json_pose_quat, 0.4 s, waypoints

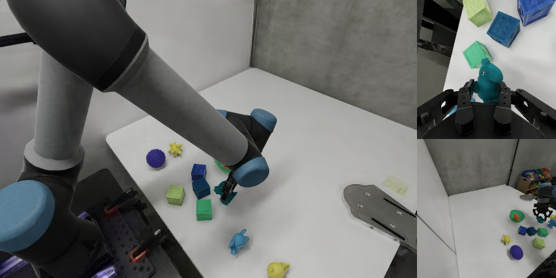R 446 -126 109, -44 4 -90, 86 31 -41, 40. Camera 162 -397 728, 45 57 -68, 75 -65 -5
{"arm": {"position": [0.446, -0.126, 0.109], "rotation": [0.193, -0.575, -0.786, 0.116], "gripper": 0.040}}

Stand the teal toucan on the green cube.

{"arm": {"position": [0.421, -0.113, 0.119], "rotation": [0.428, -0.450, -0.778, -0.092], "gripper": 0.000}}
